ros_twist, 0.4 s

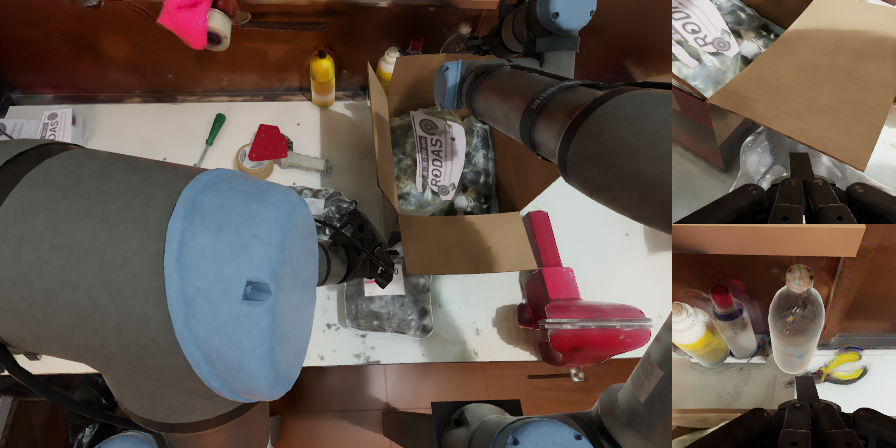R 795 -356 302, 64 1 -77, 1 -100 -1, 0. L 349 -126 186, 30 -72 -63, -87 -47 13, 1. Camera 82 6 890, 44 -3 -90, -3 -100 2

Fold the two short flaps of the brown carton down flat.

right_twist: {linear: {x: -0.052, y: 0.007, z: -0.023}, angular: {x: 0.03, y: 0.24, z: 0.06}}
right_gripper: {position: 0.000}
left_twist: {linear: {x: 0.020, y: -0.009, z: -0.049}, angular: {x: -0.21, y: -0.34, z: -0.42}}
left_gripper: {position: 0.000}
